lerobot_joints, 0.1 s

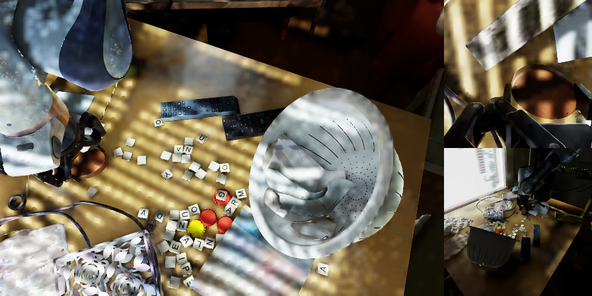R joints -23 45 0 -95 -2 140 -79, 616 -266 21, -3 -1 -100, -85 53 2, 70. Camera 852 13 554, -45 -1 -89, 1 100 -1
{"j1.pos": -22.8, "j2.pos": 44.8, "j3.pos": -0.4, "j4.pos": -95.4, "j5.pos": -2.2, "j6.pos": 140.1, "j7.pos": -79.4, "grip.pos": 80}

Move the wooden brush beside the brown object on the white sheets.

{"j1.pos": -24.0, "j2.pos": 45.7, "j3.pos": 0.8, "j4.pos": -94.8, "j5.pos": -1.5, "j6.pos": 141.2, "j7.pos": -81.7, "grip.pos": 95}
